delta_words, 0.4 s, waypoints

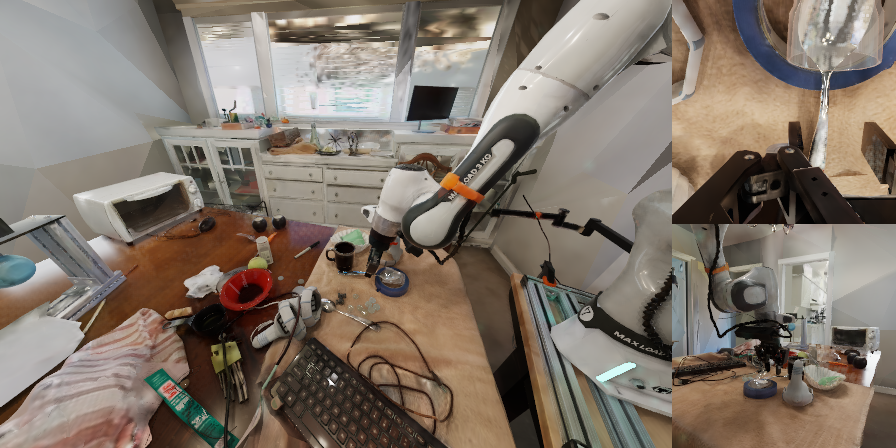R 108 460 472, -18 98 5, -28 0 -96, 40. Camera 518, 0 52 85, 100 0 0

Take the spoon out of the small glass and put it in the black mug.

R left 2 down 24 away 5 tipaway 0 close 4
